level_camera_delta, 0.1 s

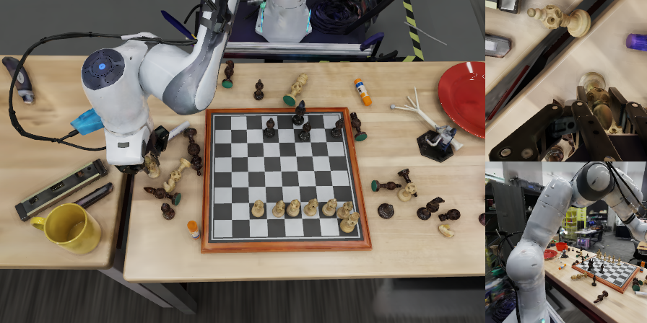R -211 800 391, 0 100 0, 69 0 72, 25. Camera 844, 1 89 45, 100 -1 0

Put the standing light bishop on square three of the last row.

R500497502500500500475
